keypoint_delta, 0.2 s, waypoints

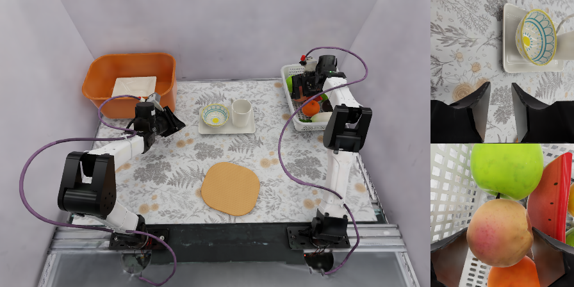R 372 790 739, -21 74 64, 95 2 30, 73. L -162 744 537, 38 54 75, 81 -59 1, 28. Camera 852, -2 86 52, 100 2 0

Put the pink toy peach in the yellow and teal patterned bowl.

R501443490538499515461497491 L500501500503496500496502500
